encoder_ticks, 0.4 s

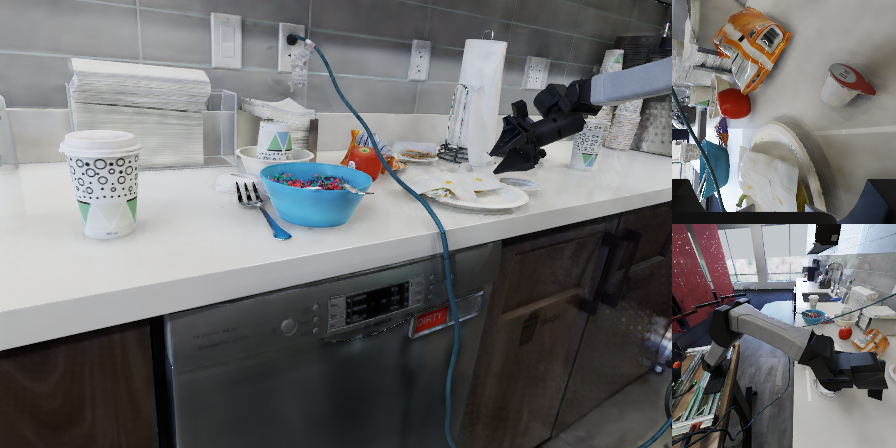R joints -30 134 118 -43 -57 20, 507 -116 64, 66 59 -46, -16 -49 -85, 43. Camera 133 801 234, 63 -70 -35, -72 -69 8
1710,3569,3386,1557,1399,2277,43

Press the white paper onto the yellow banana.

1708,3584,3382,1561,1390,2299,44
